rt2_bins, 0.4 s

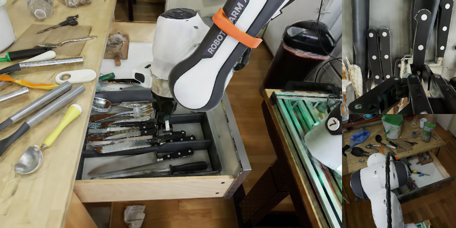R 499 -31 99, 8 9 -99, -24 97 7, 15. Camera 496 359 630, -4 -66 -75, -100 -1 6

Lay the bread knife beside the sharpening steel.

0 151 175 114 141 134 134 255
